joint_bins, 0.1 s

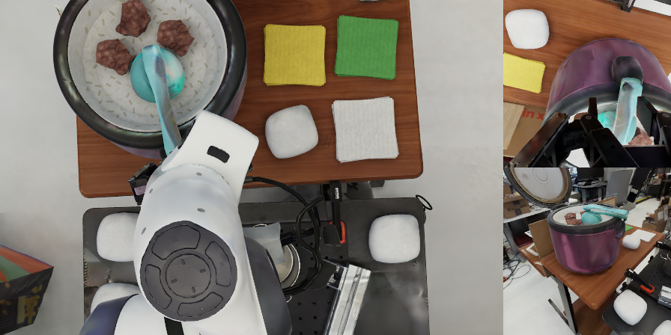R joints 17 -33 -1 -166 -5 153 2, 395 107 267, 33 6 -94, -29 95 -4, 43. Camera 328 50 1003, 7 -2 -100, 0 -100 2

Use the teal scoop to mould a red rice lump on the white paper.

128 130 129 128 128 132 131 128
